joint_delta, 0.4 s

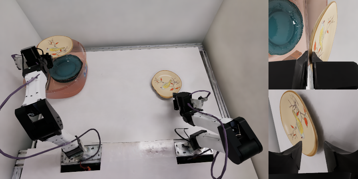R joints 20 68 13 12 26 97, 290 -253 57, 76 -22 -61, -65 -13 -75, 43. L joints 19 95 79 -17 -2 -78, 474 462 255, 76 35 -55, 59 -1 81, 5. Camera -133 32 940, 49 -3 -87, -6 -100 0

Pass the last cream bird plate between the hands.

R510607472647507519499 L509575350678500511495
